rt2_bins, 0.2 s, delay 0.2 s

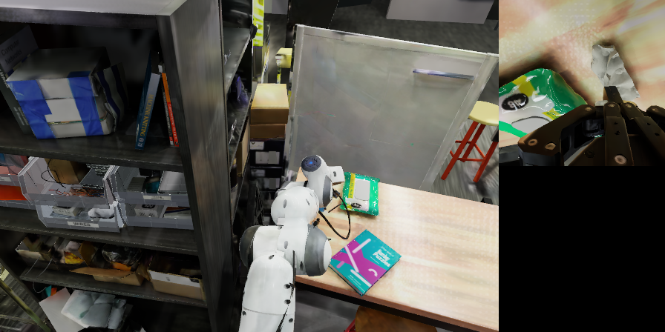R 766 -421 58, 33 -43 -84, 81 58 2, 0. Camera -140 39 1052, 75 -9 -66, -12 -99 0

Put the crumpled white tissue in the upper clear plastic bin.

0 131 126 125 127 130 146 130
